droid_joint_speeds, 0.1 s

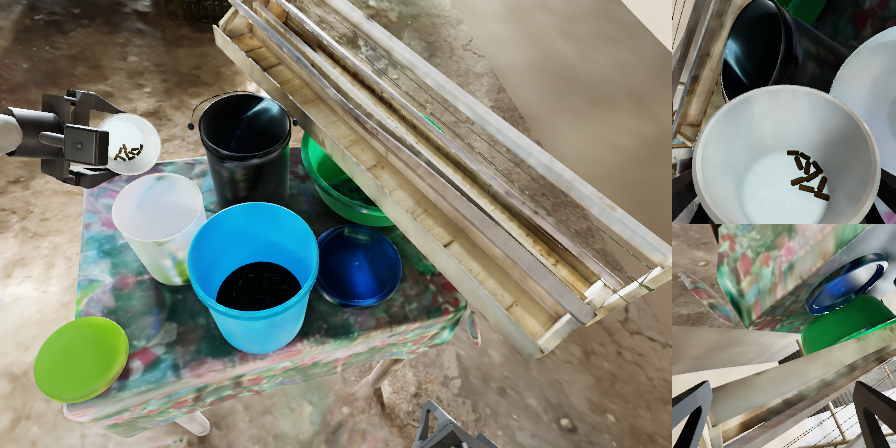R joints 47 69 127 -142 26 -39 -85, 323 -254 154, 78 2 -63, 31 86 41, 89. L joints 33 143 66 -69 72 -19 -66, 643 244 262, 56 -58 -59, -70 4 -71, 76. Torso joints 360. Base. Camera 239 -44 711, 56 -5 -83, 6 -99 11

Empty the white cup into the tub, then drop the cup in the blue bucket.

[0.00, 0.00, 0.00, 0.00, 0.00, 0.00, 0.00, 0.01, 0.09, 0.20, -0.08, 0.27, 0.09, -0.19, -0.04, 0.22, 0.000, 0.000, 0.000, 0.00]
